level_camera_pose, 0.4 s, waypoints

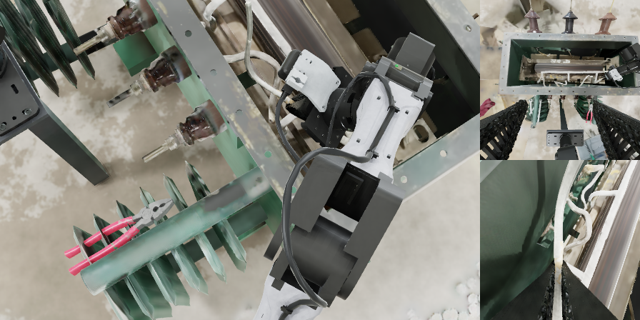R 81 1080 292, -59 77 24, 49 11 86, 9. L -138 705 513, 40 89 23, 53 -2 -85, 94. Camera 1862, 0 98 19, 100 0 0
R520770323441577524549511586009 L465676378540589523553498415094

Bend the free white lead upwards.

R529758321424550541549505587000
